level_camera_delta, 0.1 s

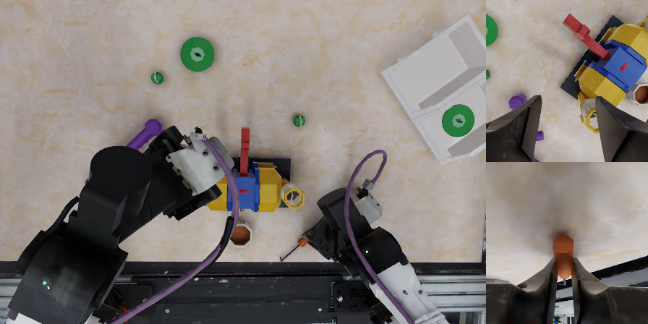R 173 769 -256, -12 99 -12, 68 -1 -74, 16. L -63 548 -66, 57 74 35, 58 -6 -81, 57. Camera 783, 3 99 -11, 100 -3 0

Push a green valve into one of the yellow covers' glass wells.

R500500500500500500484 L534491509502500498501
